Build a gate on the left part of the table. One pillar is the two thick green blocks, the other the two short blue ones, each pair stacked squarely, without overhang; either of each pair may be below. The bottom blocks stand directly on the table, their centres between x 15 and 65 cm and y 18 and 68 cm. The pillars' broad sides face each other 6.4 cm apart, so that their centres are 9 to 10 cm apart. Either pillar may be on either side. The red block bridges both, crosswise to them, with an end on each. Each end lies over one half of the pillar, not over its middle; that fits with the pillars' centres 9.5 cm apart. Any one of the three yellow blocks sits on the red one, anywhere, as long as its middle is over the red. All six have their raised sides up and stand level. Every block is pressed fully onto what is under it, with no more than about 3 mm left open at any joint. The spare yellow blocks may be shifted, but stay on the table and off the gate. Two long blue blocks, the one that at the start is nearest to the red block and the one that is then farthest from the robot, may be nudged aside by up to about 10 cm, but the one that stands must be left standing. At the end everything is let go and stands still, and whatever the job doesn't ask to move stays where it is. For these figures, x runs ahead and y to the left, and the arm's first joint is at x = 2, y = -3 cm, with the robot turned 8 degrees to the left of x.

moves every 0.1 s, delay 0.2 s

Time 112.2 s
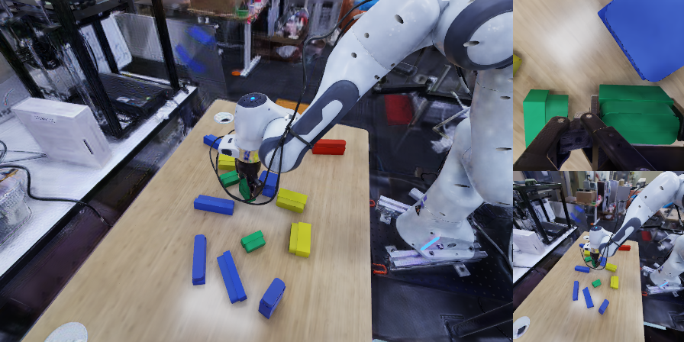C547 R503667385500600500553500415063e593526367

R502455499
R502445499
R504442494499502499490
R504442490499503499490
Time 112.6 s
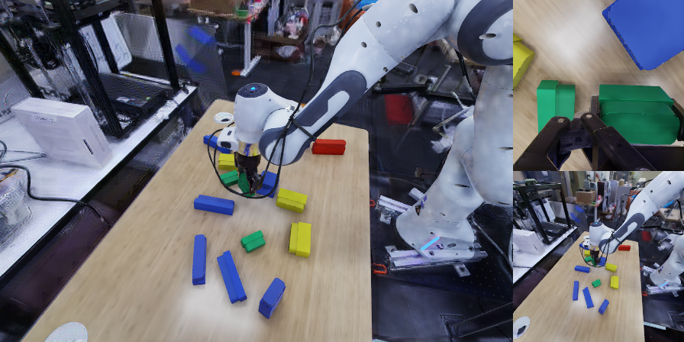C547 R502659385500600500553500415063e597524366

R507447477498507499490
R510453464498510499490
R511463455498512499490
R513472450498513499490
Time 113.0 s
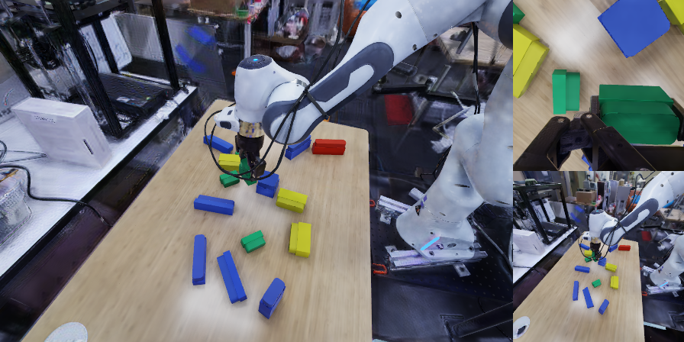C547 R503642383500600501549501413063e606518363

R516479450498514499490
R514488464498510499490
R514489465498510499490
R513488463498511499490
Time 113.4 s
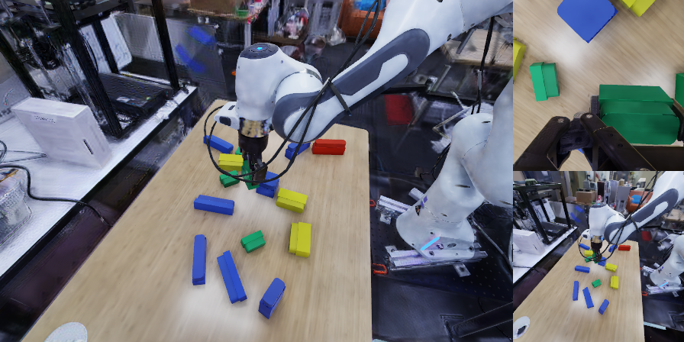C547 R506632368500600501536501407063e614514359

R513486457498513499490
R511488464498510500490
R512488461498510500490
R513489460498511500490
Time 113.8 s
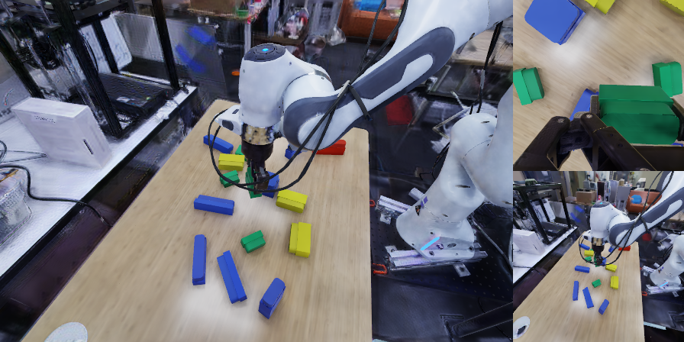C547 R508629358500600501525501403063e618513356

R514490454498513499490
R512492463498510499490
R513493461498511499490
R514495460498512499490
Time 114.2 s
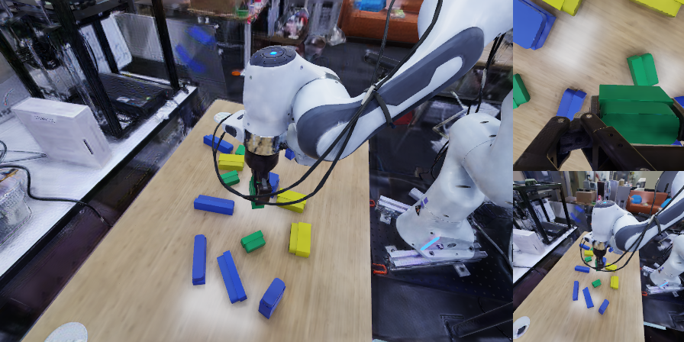C547 R510626348499600501515501401063e620512354

R515495455498514499490
R513496463498510499490
R515498462498510499490
R516500461498512499490
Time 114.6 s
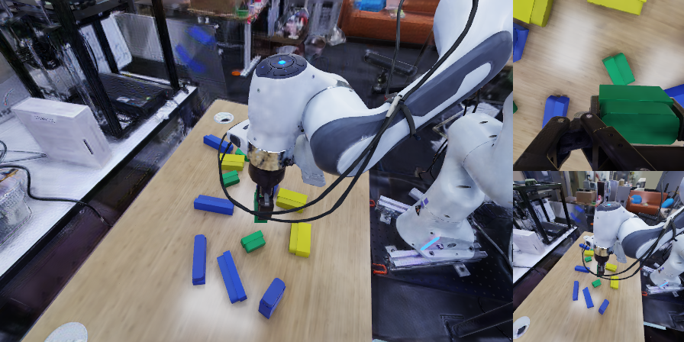C547 R513625336499600501501501400063e623512352

R519501456498514499490
R516501464498511499490
R517503463498511499490
R519506463498512499490
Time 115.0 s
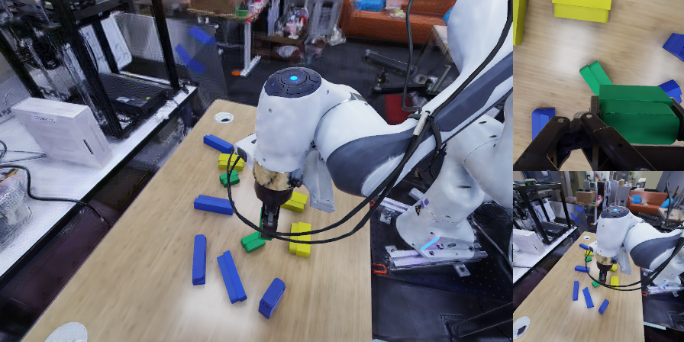C547 R516626324499600501489501401063e624512351

R521508458497514499490
R517507466497510500490
R517509465497510500490
R518511464497512501490
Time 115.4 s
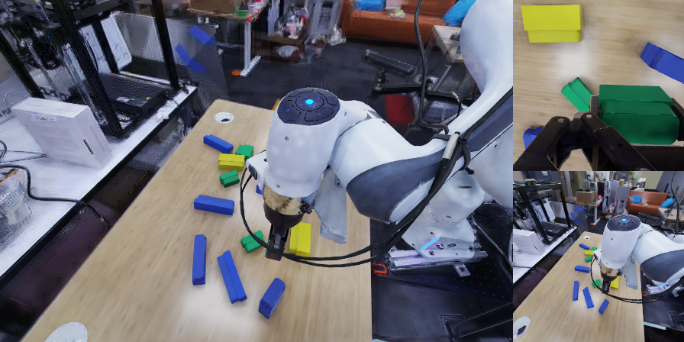C547 R522628314500600502477502403063e624512349

R520514459497514501490
R517512466497510500490
R518514465497510500490
R517517465497511500490
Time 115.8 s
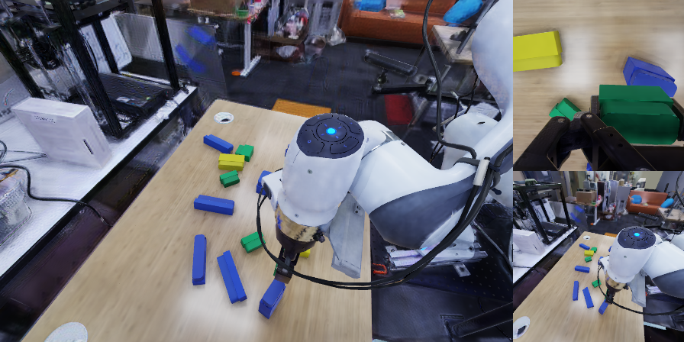C547 R527631305500600502465502406063e625512347

R519520461497514500490
R515518467497510500490
R515523467497510500490
R514527467497510500490
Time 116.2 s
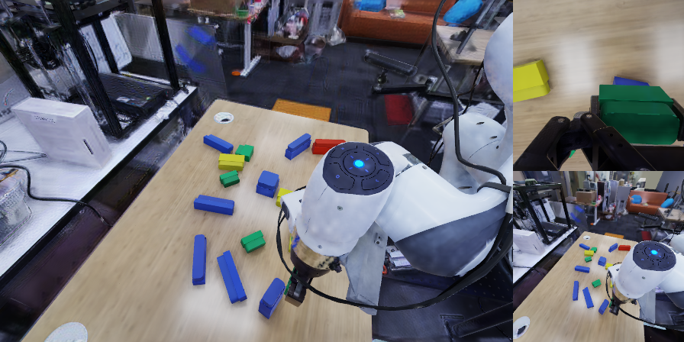C547 R533634296499600501454501411063e625512346

R513528469498510499490
R512535471498508499490
R509539473498507499490
R504544480498505499490
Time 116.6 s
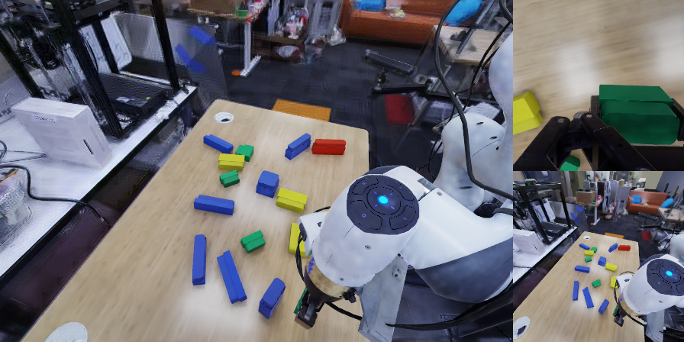C547 R538640289499600501445500416063e623513344

R501547486498503499490
R499546490
R498542493
R497536494
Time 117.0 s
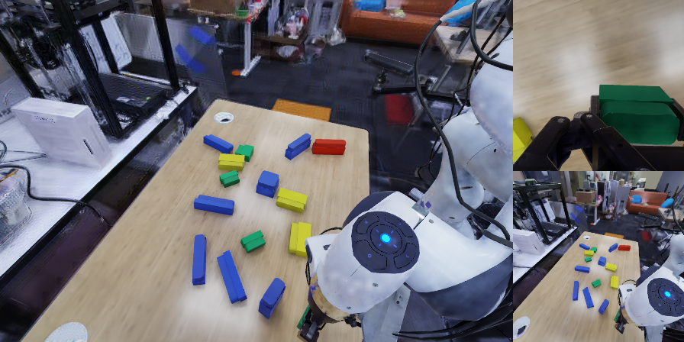C547 R540650286499600501442500418063e617515343

R497525494
R497521494
R497517493
R497516493
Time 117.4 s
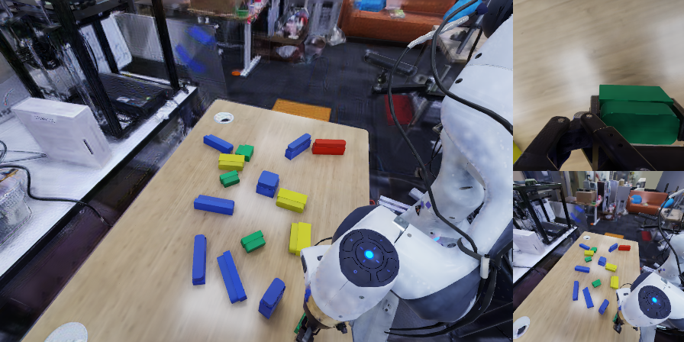C547 R540660286500600501442500419063e609518342

R497516493
R497516494
R497517494
R497517494
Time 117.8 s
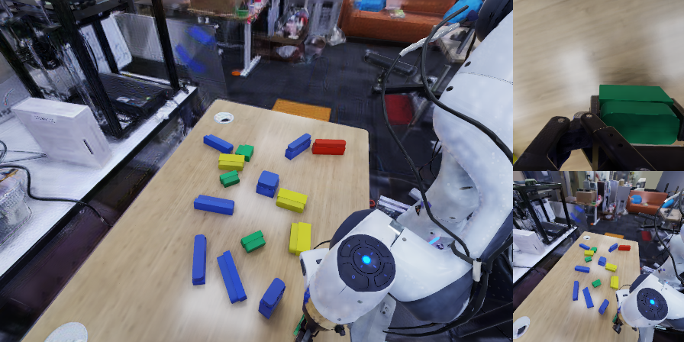C547 R540662286500600501442500419063e607519341

R497515494
R497512494
R497509494
R496507494
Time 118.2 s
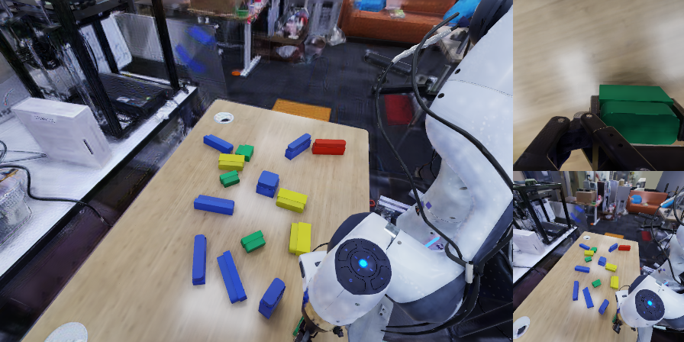C547 R541665286500600501442500419063e606520341

R496506494
R496506494
R497505495
R497503496
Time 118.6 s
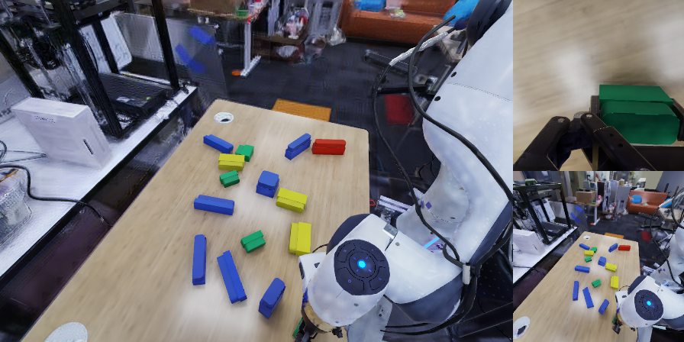C547 R540666285500600500442500419063e605520340

R498501498
hold
hold
hold
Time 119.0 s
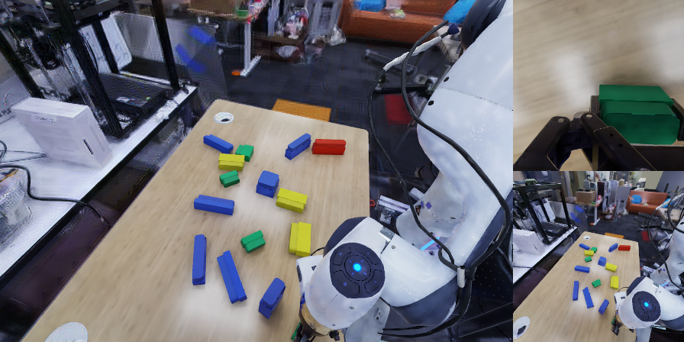C547 R539667284500600499442499419063e603521340

hold
R501500501500500500524
R501500501500500500524
R501500501500500500524
R501500501500500500520
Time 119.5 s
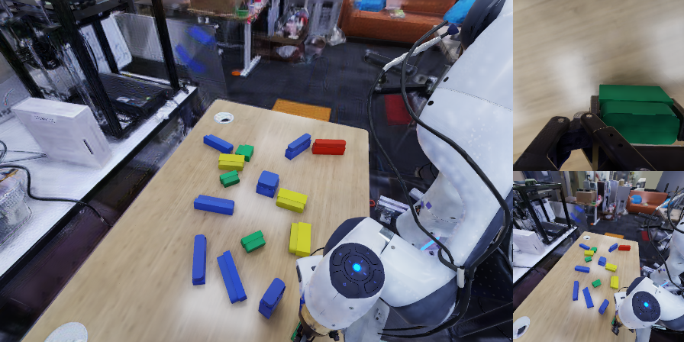C547 R539667284500600499442499419068e603521340

R501500501500500500507
hold
hold
hold
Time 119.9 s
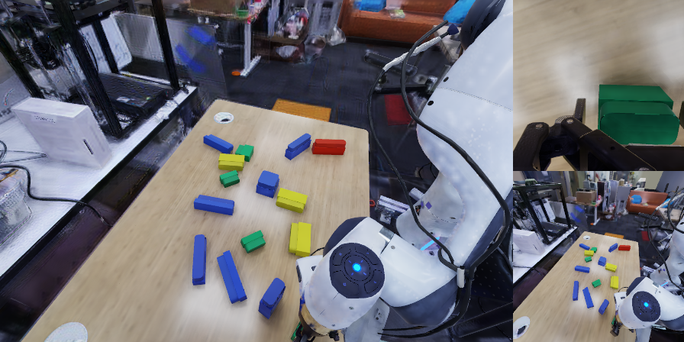C547 R540667284500600499442499419087e604521340

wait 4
R501497501
R501494501
R500487501
R500480501
R500466501
R501454501
R502441502
R502433503
R496433511500497499490
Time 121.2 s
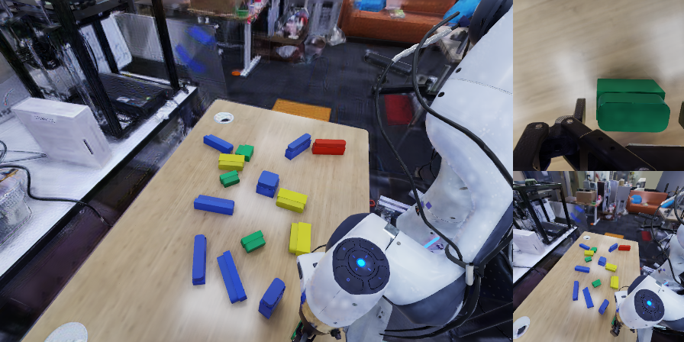C547 R539660284499600499441499419087e608518341

R491436518500496499490
R484449527499495499490
R480461532499494498500
R478470533499494498500
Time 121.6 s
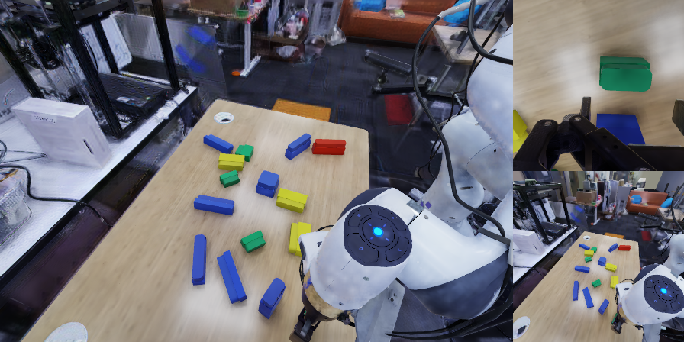C547 R535643288498600500443499418077e618514344

R477477534498494497500
R477479534498494497500
R477479534498493497500
R483481525498495497500
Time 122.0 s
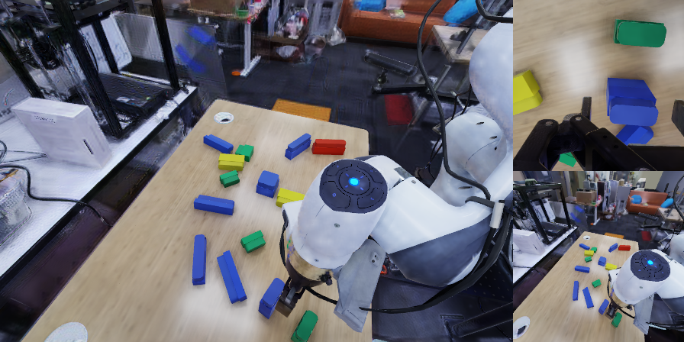C547 R528638298497600501447499415077e621513346

R484482525498495497500
R484482527497494497500
R481482532497493497500
R485484526497495498500
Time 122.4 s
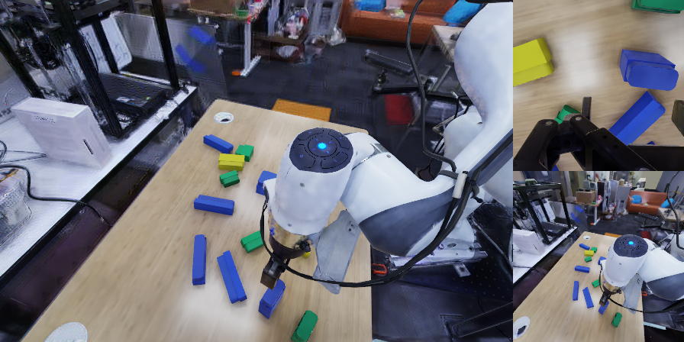C547 R521634309498600501451500413077e620513348

R486485528497495498500
R487486529497494497500
R486486533497493497500
R488487526497495497500
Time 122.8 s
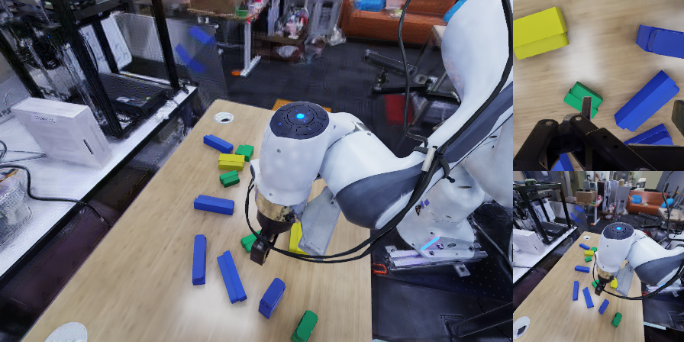C547 R516632319497600502455500411077e620513350

R488488528497495497500
R489489530497495497500
R488489535497494497500
R490491528496495498500
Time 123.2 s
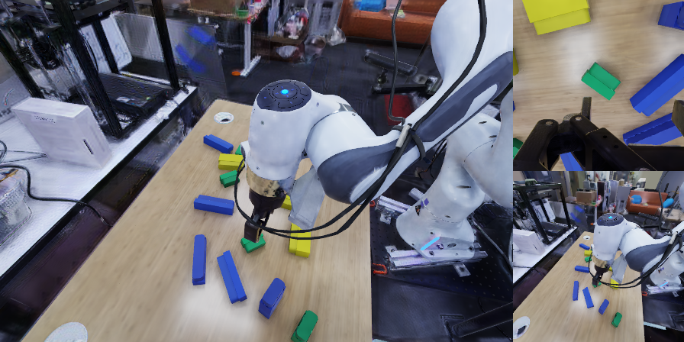C547 R511629331498600502459501409077e619513352

R490492530496494498500
R490493531496494498500
R489493536496494498500
R491494528496495497500
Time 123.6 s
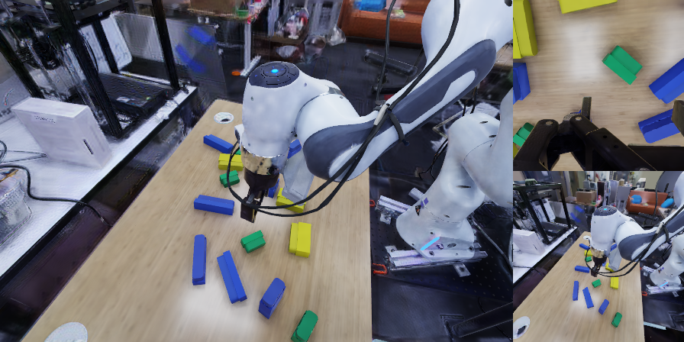C547 R509628343498600502463501407077e619513354

R491495530496495497500
R490496531496494497500
R489497536496494498500
R490497529496495498500
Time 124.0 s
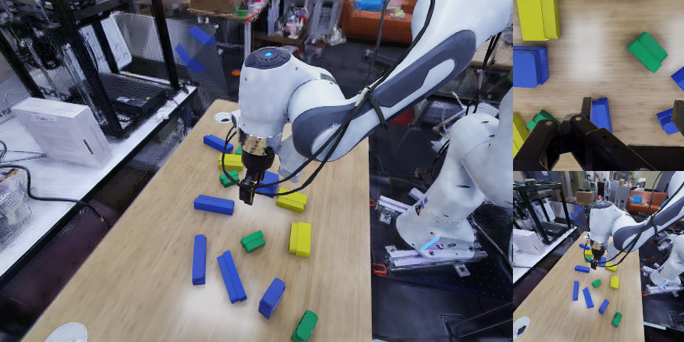C547 R507627354498600503467502406077e618513356

R490498530496495498500
R489499532496494498500
R488499536496493498500
R489499529496495498500
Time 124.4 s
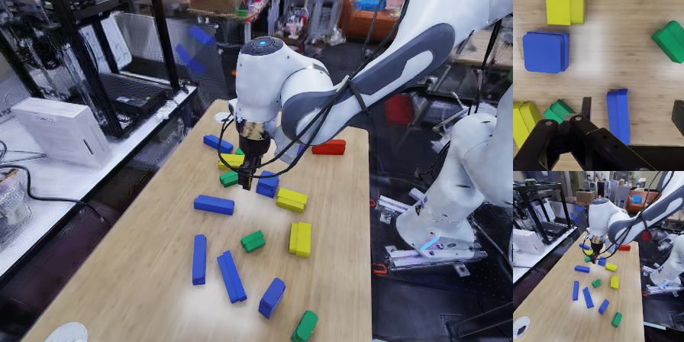C547 R505627365498600503470502405077e616514357

R487500531495495498500
R485501532495494498500
R482501536495493498500
R484501528496495498500
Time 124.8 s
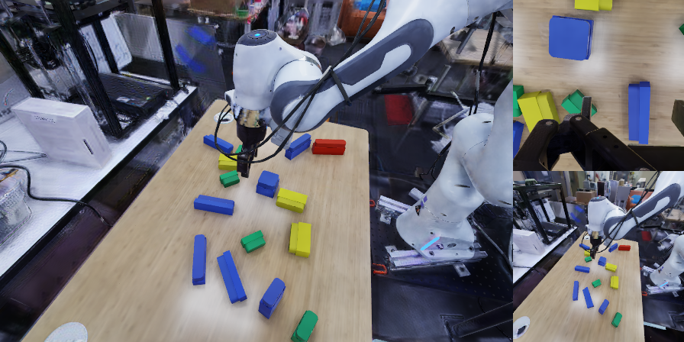C547 R503628377499600503475502403077e613515360

R482502529496495499500
R480503530496494499500
R478503535495493499500
R480502529495494499500
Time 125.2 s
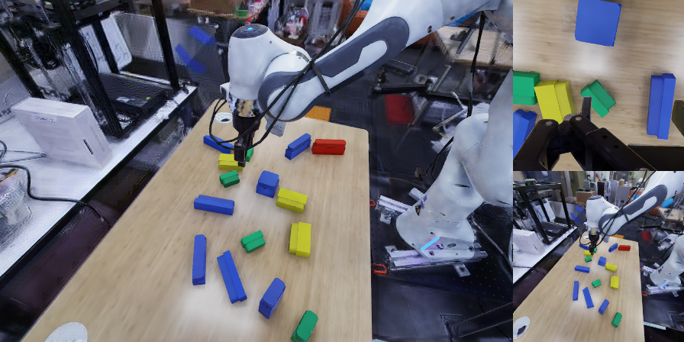C547 R500629387499600503478503402077e609517363

R479503531495494499500
R478504531495494499500
R476505535495494499500
R479504528495495499500
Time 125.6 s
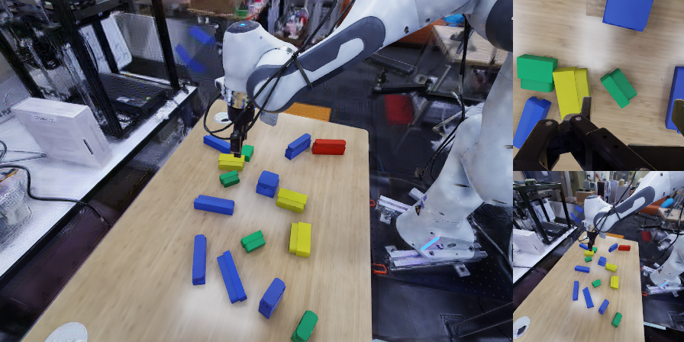C547 R495631400499600503484503401077e603520367

R478506530495494499500
R478508531495494499500
R477509532495493499500
R477515532495494499500
